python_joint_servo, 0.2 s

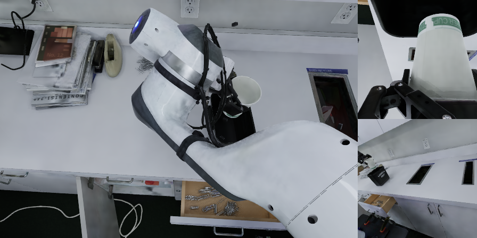R joints 55 29 -23 -77 -28 81 120, 564 229 268, 3 -70 -72, 100 4 0, 82. Camera 227 397 792, 45 0 -89, 1 -100 0
arm.servo_j([0.963, 0.514, -0.409, -1.347, -0.482, 1.420, 2.090])
arm.gripper.move(0.082)

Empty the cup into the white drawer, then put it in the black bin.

arm.servo_j([0.958, 0.512, -0.405, -1.413, -0.459, 1.492, 2.121])
